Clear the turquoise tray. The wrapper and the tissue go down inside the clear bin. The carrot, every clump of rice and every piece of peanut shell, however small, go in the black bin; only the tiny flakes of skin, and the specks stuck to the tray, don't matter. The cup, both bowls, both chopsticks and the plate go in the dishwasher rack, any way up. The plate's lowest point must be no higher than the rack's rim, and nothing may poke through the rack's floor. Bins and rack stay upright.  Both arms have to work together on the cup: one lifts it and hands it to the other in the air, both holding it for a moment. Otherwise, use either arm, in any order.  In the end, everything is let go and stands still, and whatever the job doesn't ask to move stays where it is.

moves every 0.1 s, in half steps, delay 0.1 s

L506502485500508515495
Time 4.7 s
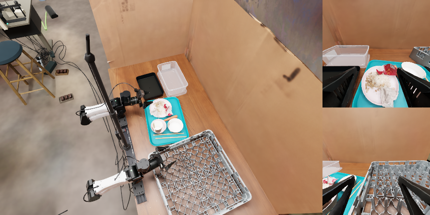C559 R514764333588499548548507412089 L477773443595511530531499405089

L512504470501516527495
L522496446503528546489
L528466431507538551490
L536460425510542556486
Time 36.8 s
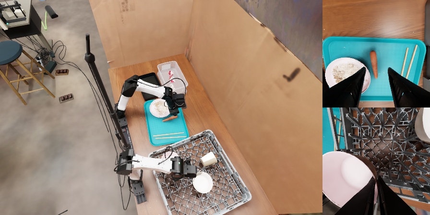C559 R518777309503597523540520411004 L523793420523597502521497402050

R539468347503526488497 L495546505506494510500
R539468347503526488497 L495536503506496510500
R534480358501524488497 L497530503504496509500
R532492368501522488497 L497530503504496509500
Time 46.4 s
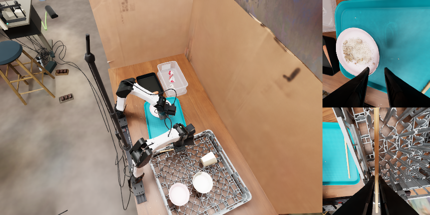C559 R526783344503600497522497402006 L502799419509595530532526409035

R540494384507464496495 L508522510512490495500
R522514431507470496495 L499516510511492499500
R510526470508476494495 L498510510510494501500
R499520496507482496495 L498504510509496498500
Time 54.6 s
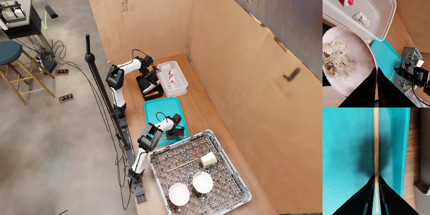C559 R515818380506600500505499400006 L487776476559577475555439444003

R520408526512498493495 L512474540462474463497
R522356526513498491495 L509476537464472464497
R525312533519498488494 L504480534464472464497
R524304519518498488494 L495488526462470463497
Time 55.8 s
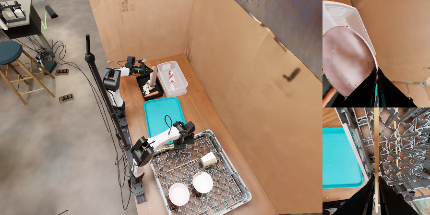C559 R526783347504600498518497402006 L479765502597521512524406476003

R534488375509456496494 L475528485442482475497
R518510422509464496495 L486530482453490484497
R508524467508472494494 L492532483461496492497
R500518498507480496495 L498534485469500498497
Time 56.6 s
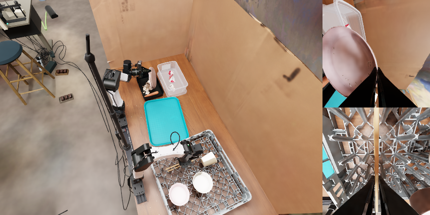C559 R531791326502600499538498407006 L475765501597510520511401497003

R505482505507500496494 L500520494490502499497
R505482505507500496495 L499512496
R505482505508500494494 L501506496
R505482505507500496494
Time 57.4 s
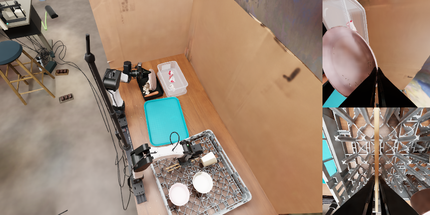C559 R531789327503600502539500408006 L475768500598511519511401502003

R504496499
R504498499
R504498501
R504498501
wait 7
R502526500 L500472500
R502556500 L500442500
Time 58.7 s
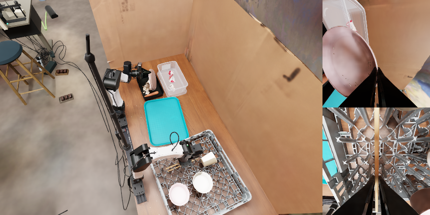C559 R532789328506600502538500408006 L475768500598512519511401503003

R488586497499500506494 L508398484506504500497
R469608492496500515494 L519350474519510499497
R467608492496500517495 L542358432523522498497
R465604491495500519495 L562388394527534499497
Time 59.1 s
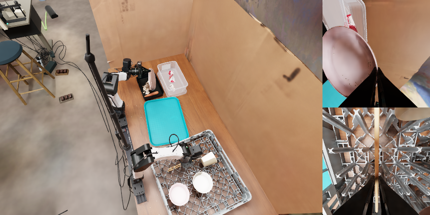C559 R536797329512599505538500408006 L476759496598515516513401510003

R466576489494500517494 L576426367522542502497
R466552489494500515494 L576438358522544502497
R468538490497498514514 L576438358525544500497
R469534492497498514514 L573438360525542498497
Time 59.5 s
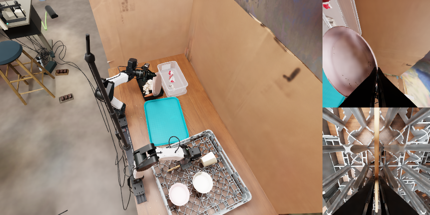C559 R535804329510599504538500407008 L488751473598517491518402504003

R483496496498498510510 L572442364525538498497
R498458500497498503500 L568446363523534498497
R500408500 L564446364521532497497
R512368503 L560446363519528497497
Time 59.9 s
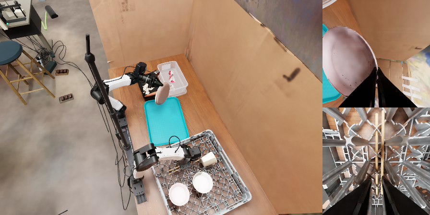C559 R533802328505600503538501407019 L501747447591521465520402494003

R504356485502504492506 L554446361517524496497
R491364465502512492506 L550448360513520497497
R471400418501526494518 L546452361511516499497
R462424389500536492515 L544456363508512500497
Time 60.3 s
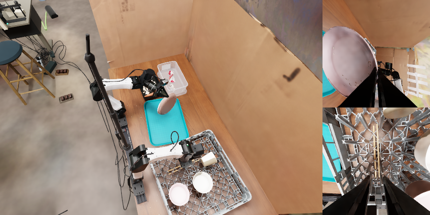C559 R532780324506600503533501406029 L509743419581524447518403483003

R459434370501544490521 L542460362506510500497
R455440369500544492515 L540460362506508500497
R455448379501540494519 L540458362504506499497
R461450389501534494513 L542454362505506497497
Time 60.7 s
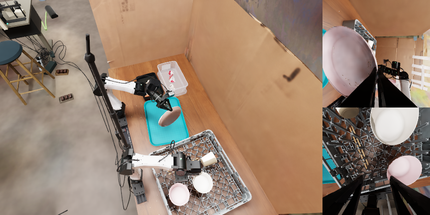C559 R525768301512599500505500400057 L514741392571529436518404477003

R476454417500524492511 L542452360503506497497
R484460440500514492505 L541452358503506495497
R490476473501504494500 L539452355503506497497
R494486490 L538452353503508497497
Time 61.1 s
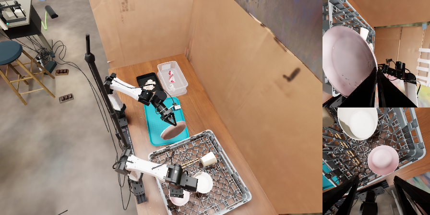C559 R521762286515599497487499401071 L519739364562532428517405473003

R497490503502494499500 L537466365501508496497
R497492505502494499500 L531478378501506496497
R499492506 L523502425
R499492504 L515516465500496494497
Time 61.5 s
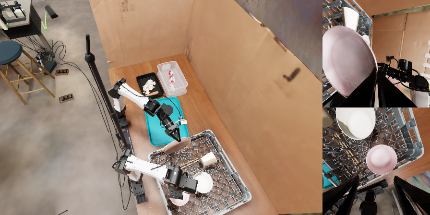C559 R520762285515599498487500401071 L523740341554535423516406469003

R499492504 L513508491498494493497
R500494502 L506514500499494496497
L506516501
L503510503
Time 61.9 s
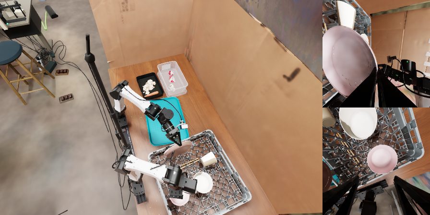C559 R520761286515599499489500401071 L524742338555532423513405471003

L506502501
L506498501
L506498501
L506498501
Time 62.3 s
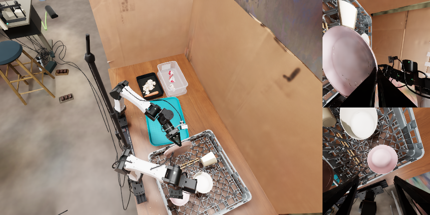C559 R520761286516599499489501401071 L524743338555532423514405470003

L504496501
L504496501
hold
L500496498
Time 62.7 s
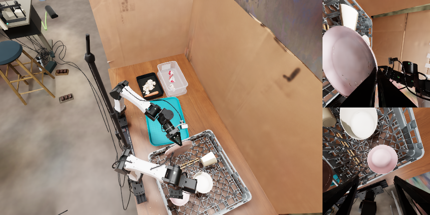C559 R520761286516599499489501401071 L525743338557532424514406470003

L499496498
L499496498
L499496498
L496516491502502500497
L495534486
L495556486
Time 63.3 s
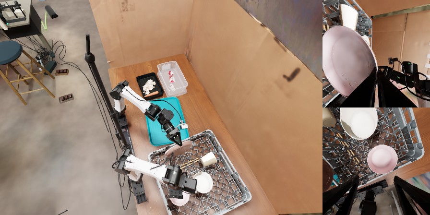C559 R520761286516599499489501401071 L525743338557532424513405470003

L494578492505500505497
L496590499507500506497
L495588503505500505497
L497584505
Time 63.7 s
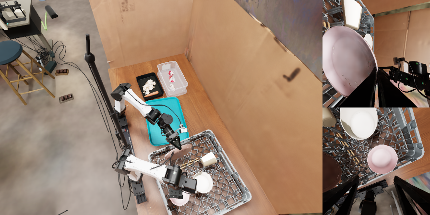C559 R520761286516599499489501401071 L525753336557532424513405470003

L495584505
L495578505
L495574505
L495550505
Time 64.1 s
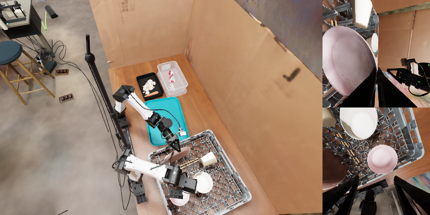C559 R520761286516599499489501401071 L525764336557532424513405470003

L495530505
L495514503502500500528
L497508503502500499528
L497510503502500500517
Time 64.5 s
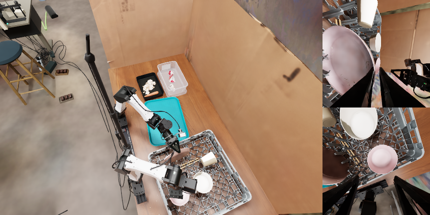C559 R520761286516599499489501401071 L524768336556533424514406470021

L497510503
L489490526502500499500
L481468549499498496500
L463446565498498493500
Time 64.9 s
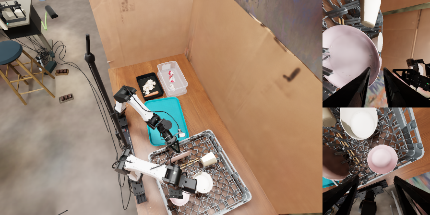C559 R520761286516599499489501401071 L523771337556535425516406468030

L457424578496498491500
L453418569498502493515
L450422559499506496515
L459434539499506498515
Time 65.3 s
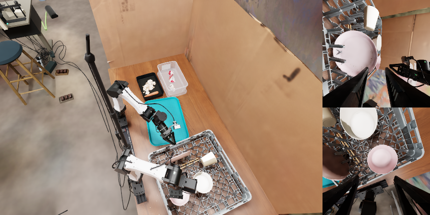C559 R520761286516599499489501401071 L516763349558535426516407468041

L468444527497508497508
L482464514497506497500
L491478510
L494482507
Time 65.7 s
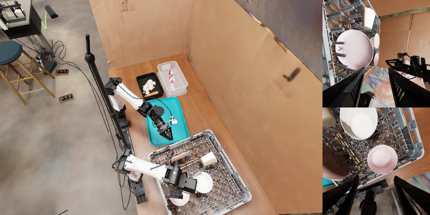C559 R520761286516599499489501401071 L512757352557535425515406468052

L494482507
L494482507
L494482507
L496484507
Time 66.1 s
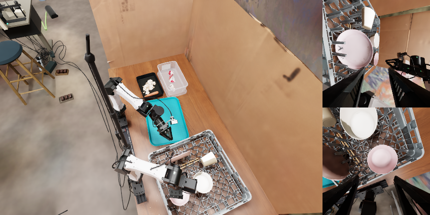C559 R520761286516599499489501401071 L512756352556534425515406468052

L497490503
hold
hold
hold
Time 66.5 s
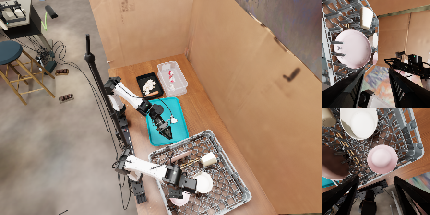C559 R520761286516599499489501401071 L511754353556533424514406469052

hold
hold
hold
hold
